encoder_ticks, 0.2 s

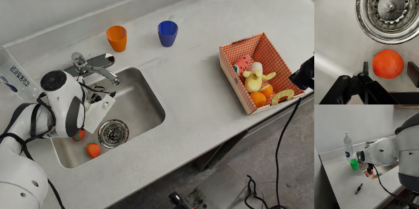R joints 50 81 -58 -96 78 128 -58, 641 -46 -110, 4 -12 -99, -32 94 -12, 64. Camera 197 -2 769, 34 -28 -90, -63 -78 0
2617,2968,1383,952,2940,3506,1386,64

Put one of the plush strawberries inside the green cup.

2613,2969,1383,956,2939,3501,1385,24
